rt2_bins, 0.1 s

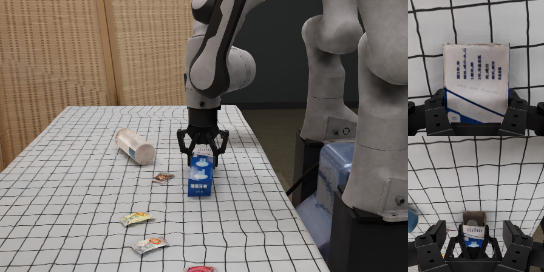R 383 -152 140, 0 62 -79, -100 1 0, 60. L 389 58 23, 0 -1 -100, -100 4 0, 50. Camera 374 1181 438, 1 -96 -29, -100 -1 0

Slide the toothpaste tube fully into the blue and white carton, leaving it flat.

0 128 128 128 128 128 128 76 128 128 128 128 128 128 1
